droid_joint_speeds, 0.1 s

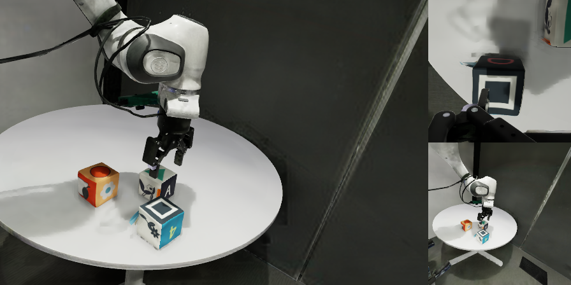R joints 16 28 -28 -114 18 137 69, 591 -116 155, -2 0 -100, 100 -1 -2, 84. Camera 97 -468 534, 82 40 -42, 51 -83 20

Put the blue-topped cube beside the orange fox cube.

[-0.17, 0.06, 0.10, -0.14, 0.10, 0.21, -0.17, 0.00]
